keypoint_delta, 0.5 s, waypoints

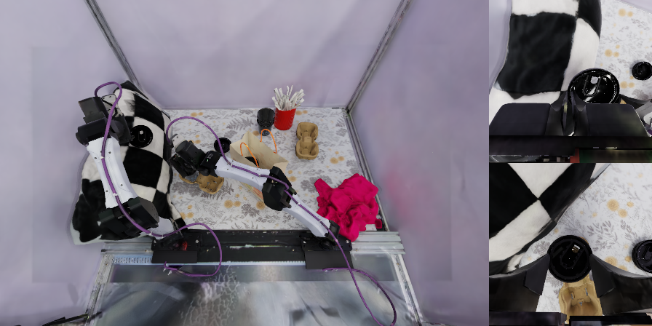R -276 826 494, -63 58 52, 63 0 78, 68. L -450 644 503, -23 71 67, 95 0 32, 7. Camera 957, -2 86 51, 100 2 0

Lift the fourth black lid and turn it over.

R500497501490503486512503512 L499500500495499498509500503
